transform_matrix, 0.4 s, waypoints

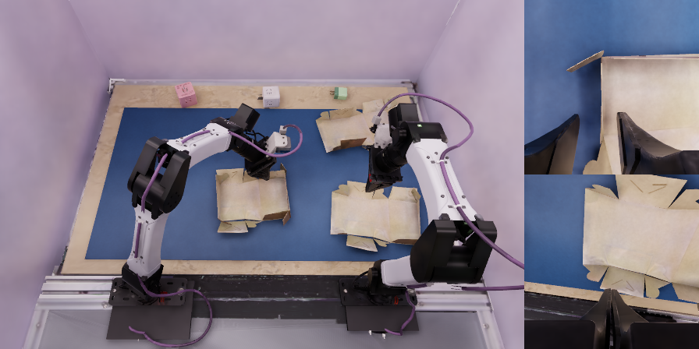R 246 -280 158, 19 17 -97, 0 -98 -18, 0. L 354 -13 44, -6 -68 -73, -99 -4 13, 37. Camera -163 6 959, 48 0 -88, 0 -100 0
right matrix: 0.982 0.001 0.190 0.246 -0.033 -0.984 0.173 -0.280 0.187 -0.176 -0.966 0.158; gripper: 0.000
left matrix: 0.117 -0.991 -0.064 0.354 -0.729 -0.042 -0.683 -0.013 0.674 0.127 -0.728 0.044; gripper: 0.037

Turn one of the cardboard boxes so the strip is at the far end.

right matrix: 0.983 -0.003 0.184 0.244 -0.035 -0.985 0.171 -0.280 0.181 -0.175 -0.968 0.158
left matrix: 0.137 -0.989 -0.061 0.355 -0.745 -0.062 -0.664 -0.013 0.653 0.136 -0.745 0.034
